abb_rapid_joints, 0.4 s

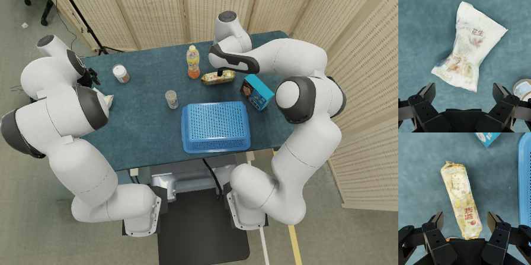R joints 143 -41 -130 -104 -38 126 85, 636 -173 123, -1 0 -100, -99 17 1, 66. L joints 2 23 21 -114 -14 127 -98, 538 457 132, -9 -10 -99, 99 -11 -8, 85. Camera -5 -37 1078, 30 -1 -95, -6 -100 -1
T_ROB_R: MoveAbsJ [142.6,-41.1,-129.6,-103.8,-38.4,125.5,84.9], vmax, fine, tool0;
T_ROB_R: g_MoveTo 65.8;
T_ROB_L: MoveAbsJ [2.1,23.1,20.8,-113.7,-13.9,127.4,-97.8], vmax, fine, tool0;
T_ROB_L: g_MoveTo 84.9;

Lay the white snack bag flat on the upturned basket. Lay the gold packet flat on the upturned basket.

T_ROB_R: MoveAbsJ [142.6,-40.9,-129.7,-103.3,-38.1,125.3,85.1], vmax, fine, tool0;
T_ROB_R: g_MoveTo 65.9;
T_ROB_L: MoveAbsJ [2.1,22.3,20.9,-116.8,-12.2,134.6,-91.5], vmax, fine, tool0;
